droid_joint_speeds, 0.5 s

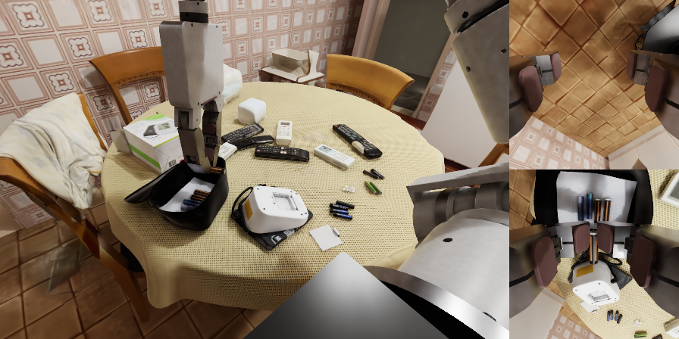R joints 45 85 112 44 -11 98 -24, 451 -211 111, -10 12 -99, 57 -81 -15, 17. L joints -149 -74 112 -107 -69 149 -22, 439 433 -68, -8 -3 -100, -67 -74 7, 102. Torso joints 24. Base. Head -38 39. Camera 44 -36 451, 62 -48 -63, -61 -79 0

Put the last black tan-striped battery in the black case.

[-0.03, 0.07, 0.02, -0.06, 0.05, 0.00, 0.09, 0.83, 0.00, 0.00, 0.00, 0.00, 0.00, 0.00, 0.00, 0.00, 0.000, 0.000, 0.000, 0.000, 0.00, 0.00]
